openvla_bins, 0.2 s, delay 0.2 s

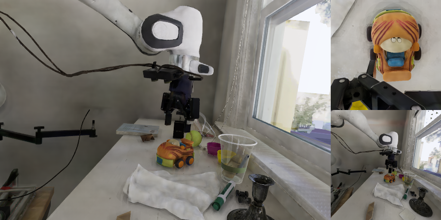R 35 58 630, -9 98 15, -59 -17 79, 88. Camera 240, 8 -99 -14

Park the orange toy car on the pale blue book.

128 128 128 128 129 128 255
